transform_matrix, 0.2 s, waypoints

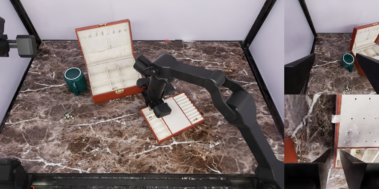R 311 -26 20, -8 16 -98, -89 -46 -1, 19. L 358 402 302, 78 0 -63, 0 -100 0, 86. Camera -121 0 721, 58 1 -82, 2 -100 0
right matrix: 0.455 -0.887 -0.076 0.311 -0.872 -0.462 0.164 -0.026 -0.180 -0.008 -0.984 0.020; gripper: 0.019
left matrix: 0.626 0.005 0.779 0.358 0.003 -1.000 0.004 0.402 0.779 0.000 -0.626 0.302; gripper: 0.086

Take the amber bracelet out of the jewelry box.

right matrix: 0.454 -0.888 -0.077 0.312 -0.872 -0.460 0.168 -0.028 -0.184 -0.009 -0.983 0.035
left matrix: 0.627 0.004 0.779 0.358 0.002 -1.000 0.003 0.402 0.779 0.000 -0.627 0.302
